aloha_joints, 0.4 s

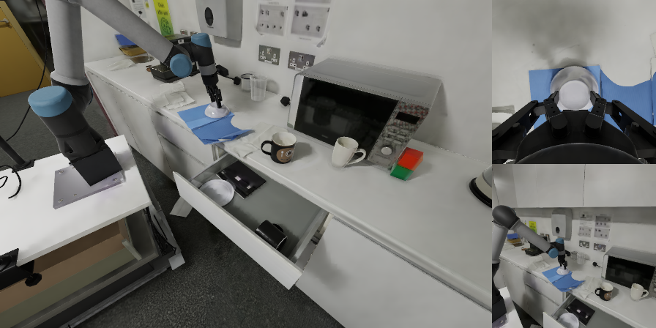R joints -213 -66 109 -140 -88 -15, 572 -197 58, 12 -4 -99, -29 -96 0, 65. Camera -41 -941 509, 55 48 -68, 66 -75 0
[-3.712, -1.153, 1.903, -2.439, -1.535, -0.270, 0.77]

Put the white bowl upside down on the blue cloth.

[-3.711, -1.154, 1.899, -2.433, -1.535, -0.270, 1.00]
